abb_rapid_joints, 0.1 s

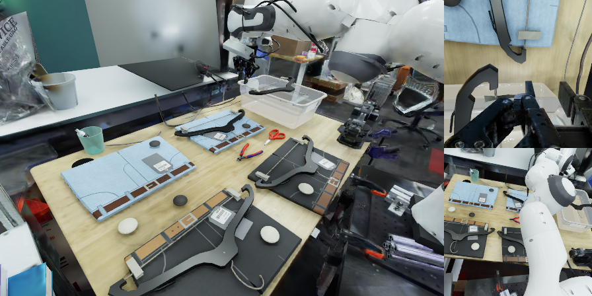R joints 11 73 -69 -56 62 109 59, 763 -306 190, 12 -17 -98, 97 -17 15, 33. Camera 308 608 481, 42 -71 -56, -83 -55 7
MoveAbsJ [11.4,73.4,-69.2,-56.3,62.3,109.3,58.6], vmax, fine, tool0;
g_MoveTo 32.6;

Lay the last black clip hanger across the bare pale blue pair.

MoveAbsJ [6.7,72.1,-69.4,-53.4,61.4,105.6,55.3], vmax, fine, tool0;
g_MoveTo 32.2;
